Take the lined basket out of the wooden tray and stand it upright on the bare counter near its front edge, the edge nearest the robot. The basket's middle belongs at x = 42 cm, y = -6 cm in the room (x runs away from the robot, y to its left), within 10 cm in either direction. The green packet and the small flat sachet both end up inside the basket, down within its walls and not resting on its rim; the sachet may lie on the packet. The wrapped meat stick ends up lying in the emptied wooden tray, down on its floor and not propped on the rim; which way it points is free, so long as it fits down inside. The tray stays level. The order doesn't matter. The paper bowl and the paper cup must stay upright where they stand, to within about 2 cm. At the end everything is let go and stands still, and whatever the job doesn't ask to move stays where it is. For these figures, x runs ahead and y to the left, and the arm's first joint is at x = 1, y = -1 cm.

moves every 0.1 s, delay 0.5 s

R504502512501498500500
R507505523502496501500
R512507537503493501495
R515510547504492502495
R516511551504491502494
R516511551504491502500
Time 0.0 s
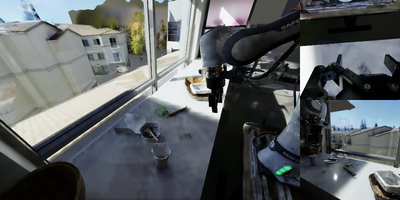C534 R578593357525595483436502423088e659487310

R516511551504490502495
R515511551504490503500
R515511551504490503495
R515510551504490503500
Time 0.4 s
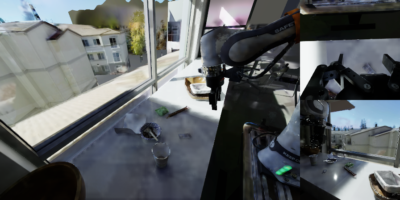C534 R582595367524596487442504419083e658487311

R516510551505490502500
R516510551505490502500
R515510551505491502494
R515509552504491502494
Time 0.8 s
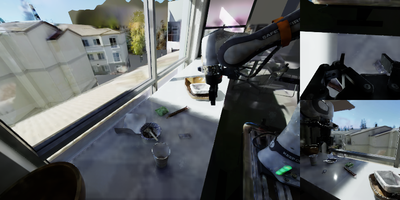C534 R586598381523597492449505414077e656487314

R515509553504490502493
R514508554504490502500
R514507555504490502495
R514507556504490502500
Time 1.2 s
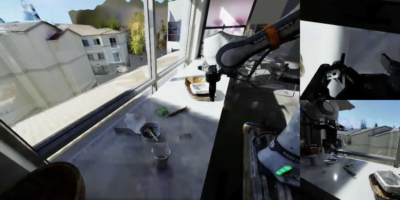C534 R591601394521598497456507410074e654486317

R514507556504490502500
R514508556504490502500
R515508556504491502495
R515508557505491501495
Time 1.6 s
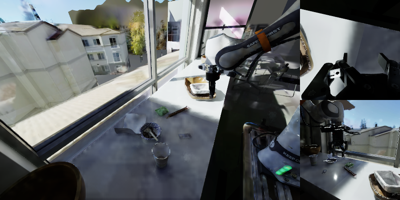C534 R596604407517598502464508407067e651486321

R515508557505491501494
R515508557504490502500
R515509556504490502500
R514509556503491503500
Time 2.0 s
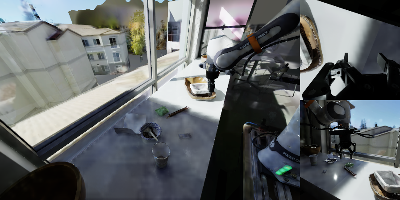C534 R600606421513599506472510405063e647486327

R513509556503491503500
R512509555503491503500
R507506543502494502500
R506506539502495502500
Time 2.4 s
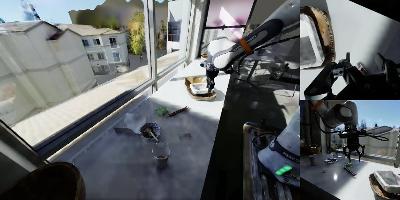C534 R605609435511599511480513403057e643487333

R505505536502495503500
R506504535502495503500
R506503531502496502500
R506502528502496502500
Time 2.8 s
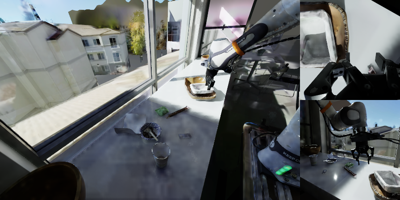C534 R610612448507599514488514402057e639489340

R504501525502497502500
R503501522502497502500
R503500521502497502500
R502500519502498502500
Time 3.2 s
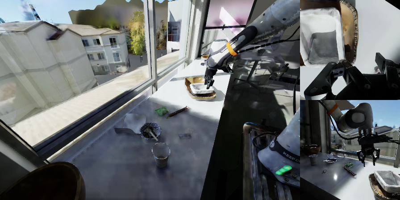C534 R611613455504599515492515401057e635491346

R502500519502498501500
R502500519502498501500
R501500517
R500500514
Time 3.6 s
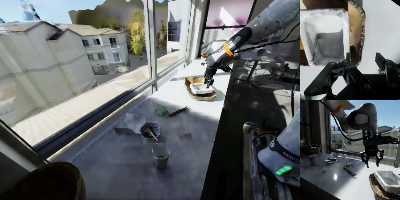C534 R613614459503599515495515401057e634492349

R499499511
R499499510
R499498509
R499498508
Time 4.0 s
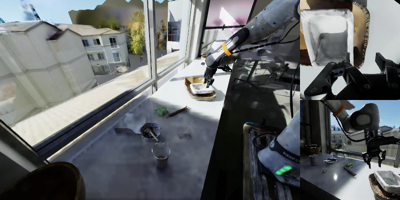C534 R614615462503599516496516401057e633493350

R499499505
R499500502
hold
hold
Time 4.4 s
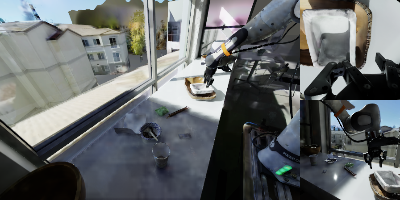C534 R614615464502599516496516401057e632494351

hold
hold
hold
R503509504
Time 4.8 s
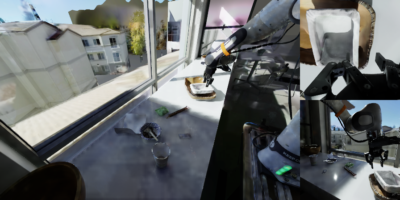C534 R614614465502599517497517402057e632494352

R505519508500499501500
R506532511
R506539512
R503533510
R501529509
R499524508
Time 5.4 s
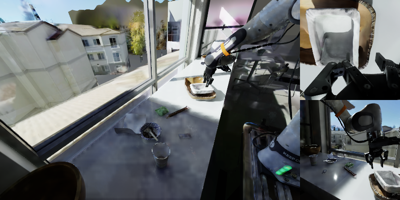C534 R614616466501599517497517402057e632495354

R498520507
R499515506
R499513505
R499511505
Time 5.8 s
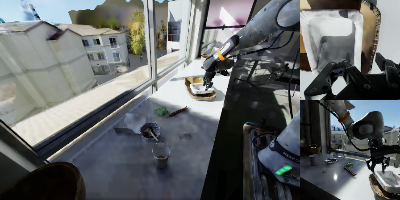C534 R616626468500599517497517401057e629498359

R499510504
R499510504
R499507503
R499507503
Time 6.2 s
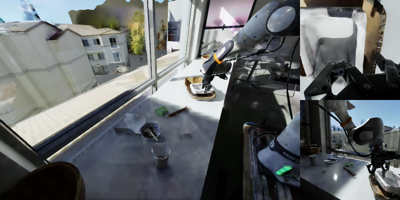C534 R616632469501599517497517401057e627501363

R499507504
R499506503
R500504503500499500460
R500502502500499500460
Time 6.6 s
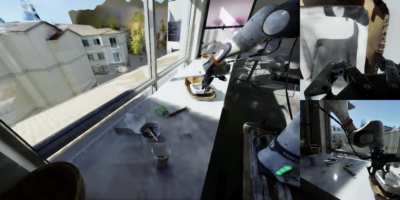C534 R616635470501599517497517401057e626503365

R499500502500499500460
R499499502500499500460
R499499501500500500466
R499500501500500500475
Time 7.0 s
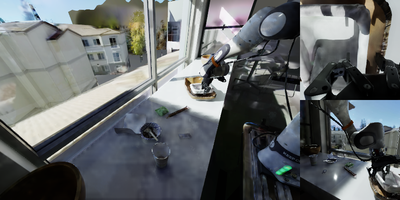C534 R616637470501599517497517401054e626504366

R499500500500500500485
R500500500500500500492
R500500500500500500492
R500500500500500500492
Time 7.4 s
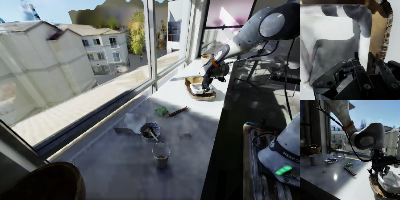C534 R616637470500599517498517401015e626504366

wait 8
R500487500
R500474500
R500458499
R501444496
R502435487499496499492
R502431479499492498492
R500440466498489498492
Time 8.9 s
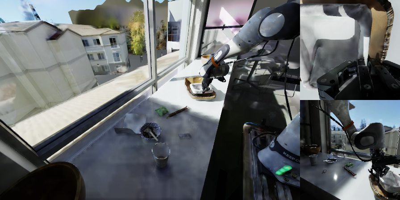C534 R615636471500598518498518402008e626503366

R499451455498488498492
R499466444498487498492
R499476438498487498492
R498483435498487499492
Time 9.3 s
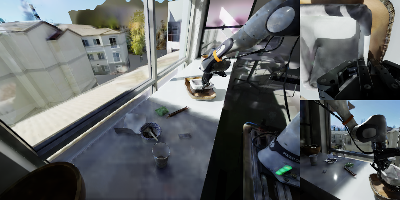C534 R614622473499598519501519402008e629499360

R497486434499487499492
R497488434499487499492
R496489435500486499492
R495491436500486500492
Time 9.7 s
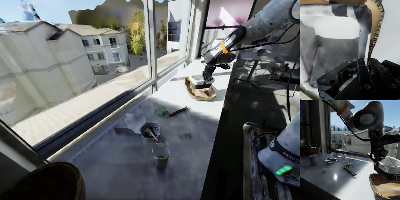C534 R611611465497598518513518403008e634493350

R494493437501486500492
R494495438501486500492
R494497439502487500492
R494498440502487500492
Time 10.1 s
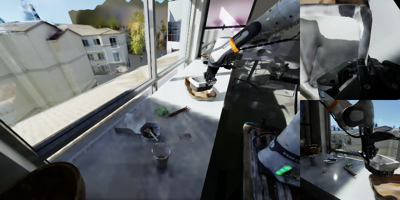C534 R609609450496599516525516405008e640489340

R494498440502486501492
R494499441503486501492
R494500442503486501492
R494502443503486501492
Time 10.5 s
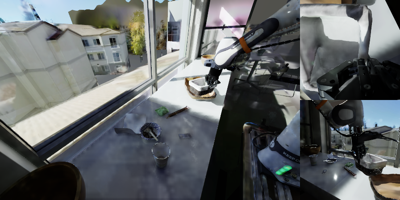C534 R606609435494599514537515408008e646487330

R494504443503486501492
R494507444503486501492
R494510445503486501492
R494514447503486501492
